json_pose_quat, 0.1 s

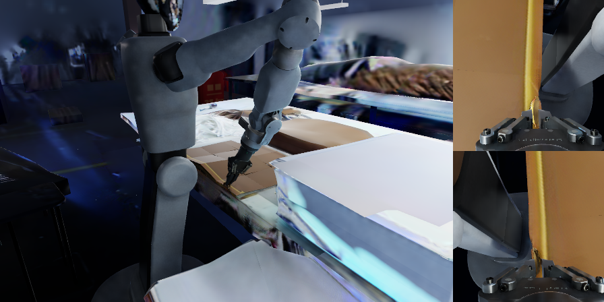R 181 -148 25, -30 35 -89, 95 7 -29, 9. L 146 251 27, -23 -40 -89, -95 -9 29, 9. Camera -261 -1042 515, 41 84 -34, 89 -45 -2
{"right": {"position": [0.181, -0.148, 0.025], "rotation": [0.236, -0.680, -0.694, -0.020], "gripper": 0.009}, "left": {"position": [0.146, 0.251, 0.027], "rotation": [0.232, 0.736, -0.635, 0.043], "gripper": 0.009}}

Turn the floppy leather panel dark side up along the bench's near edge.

{"right": {"position": [0.181, -0.149, 0.021], "gripper": 0.000}, "left": {"position": [0.146, 0.252, 0.024], "rotation": [0.232, 0.736, -0.635, 0.042], "gripper": 0.000}}
